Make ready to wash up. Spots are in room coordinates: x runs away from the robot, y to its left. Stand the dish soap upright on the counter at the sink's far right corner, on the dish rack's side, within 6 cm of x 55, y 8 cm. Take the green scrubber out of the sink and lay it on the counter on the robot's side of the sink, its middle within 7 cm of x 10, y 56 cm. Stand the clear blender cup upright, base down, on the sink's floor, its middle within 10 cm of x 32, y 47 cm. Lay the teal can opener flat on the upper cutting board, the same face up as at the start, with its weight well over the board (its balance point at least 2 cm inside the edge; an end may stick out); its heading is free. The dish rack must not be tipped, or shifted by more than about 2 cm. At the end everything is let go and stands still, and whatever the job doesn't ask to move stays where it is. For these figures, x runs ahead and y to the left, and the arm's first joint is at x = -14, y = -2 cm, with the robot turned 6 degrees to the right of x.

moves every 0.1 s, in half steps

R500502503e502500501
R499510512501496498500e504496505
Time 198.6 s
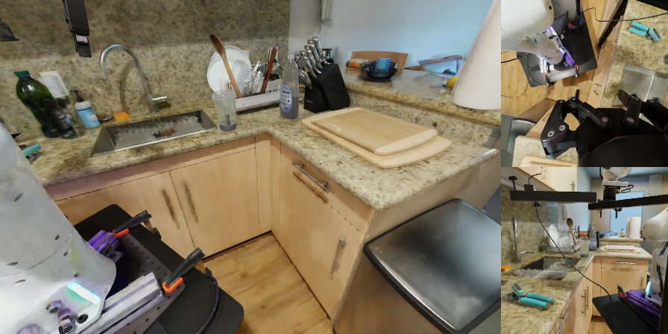C533 R407507382479597492440494580089e382447276

R497524528503492495500e507492510
R495540545506486492500e514488518
R489556561508480489500e519484526
R485572573508474486500e526480533
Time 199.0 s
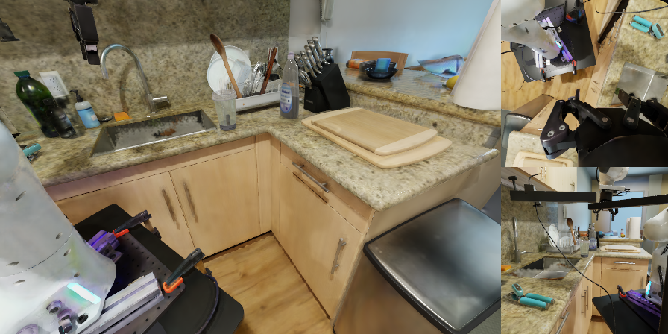C533 R405512389483598494436494576089e383445278

R479584581510468483500e528478540
R470594587513462482500e531476546
R458602590514456480500e532476552
R445606591517452480500e530478558
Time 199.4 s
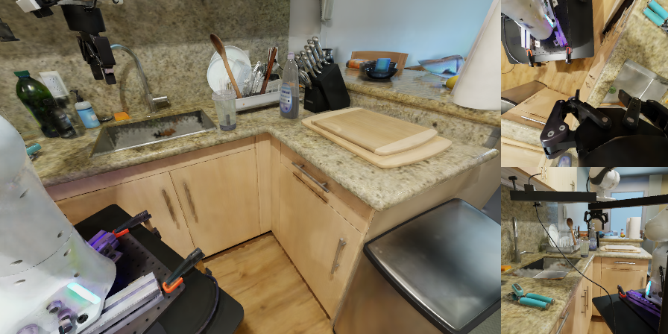C533 R400526402492600499423495564089e387442285

R427610588518446481500e529478563
R411614584522442483500e528480567
R393614574523438485500e526482570
R377612562524436487500e524486573
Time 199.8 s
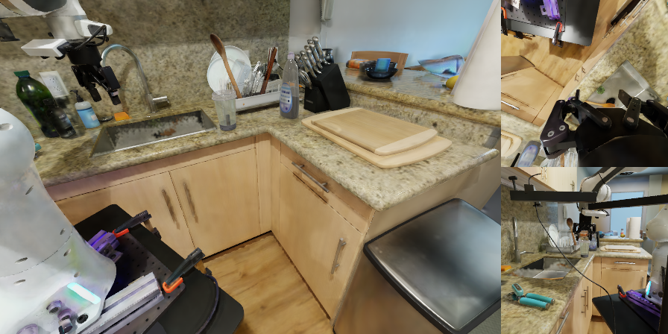C533 R385543415499600510408495540089e390440294

R361608546526434491500e518488574
R349602530525432496500e515492575
R341596512526432499500e511496574
R336586496526434501500e507498573
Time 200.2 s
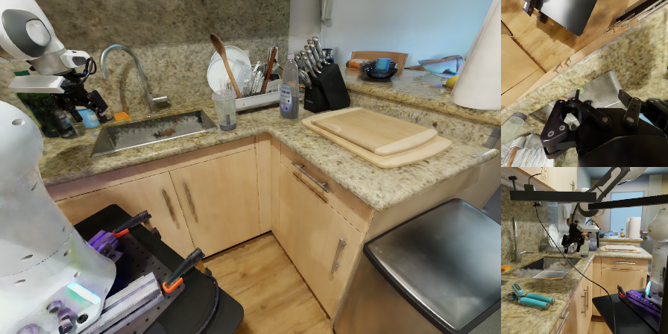C533 R362558419496597522400494508089e392438304

R336576479525436506500e503500571
R339566464524438507500e501504567
R347556452522442511500e499506563
R359544443519446511500e495506558
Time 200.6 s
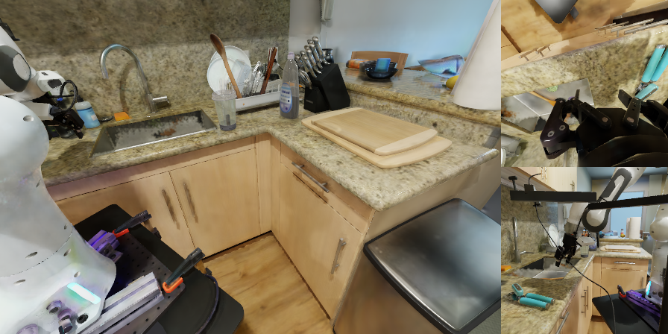C533 R337568413483594531403490478089e392439313

R373534441518452513500e494508553
R391526442516458512500e495508545
R411518449515464510500e495506538
R434512458511472508500e496506529
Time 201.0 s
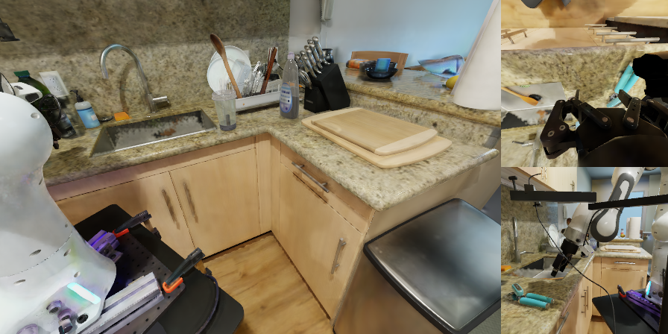C533 R321571404472590533409487460089e391439319

R457506471508480506500e496504519
R478502487506486502500e497502510
R491500496504492501500
R497498500503494500500
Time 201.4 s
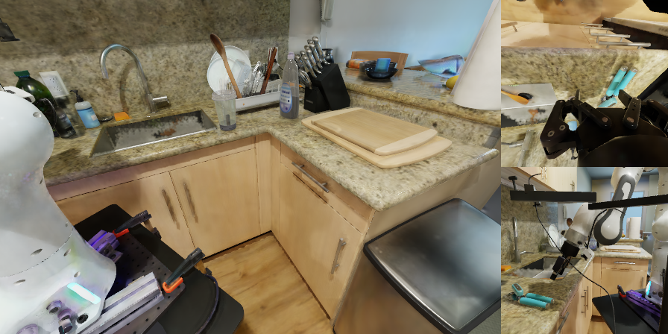C533 R316573401467589533413485453089e391440322

hold
R500498503
R500498503
R500498503
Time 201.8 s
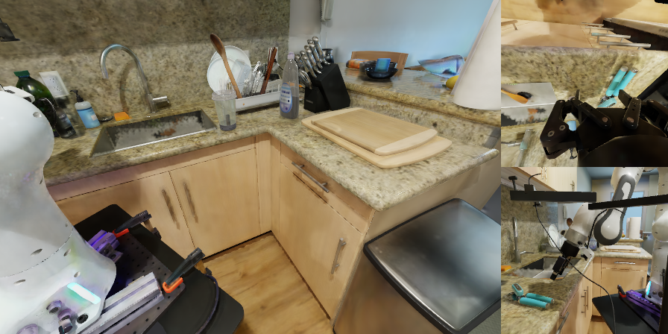C533 R316572401467589533413486452089e391440322

hold
hold
hold
hold
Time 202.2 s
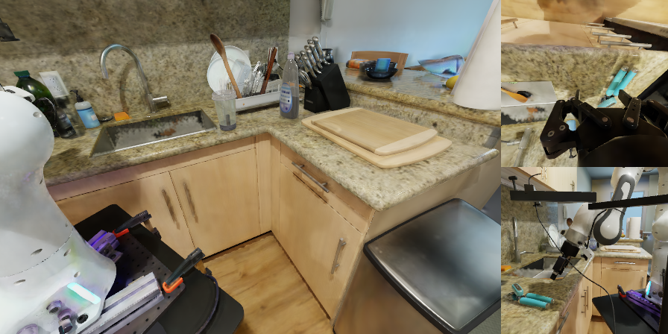C533 R316572401467588533414486451089e391440322

hold
hold
hold
hold
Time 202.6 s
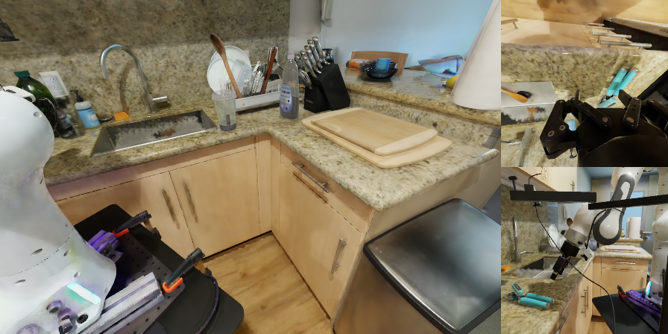C533 R316572401467588533414486451089e391440322

hold
hold
hold
hold
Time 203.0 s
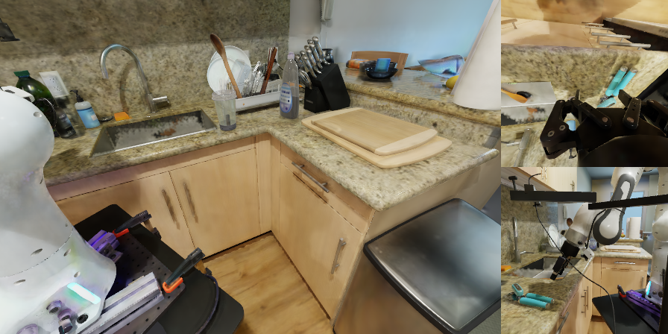C533 R315572401467588533414486451089e391440322

hold
R502498504
R499498504e502500501
R490496503e501500506
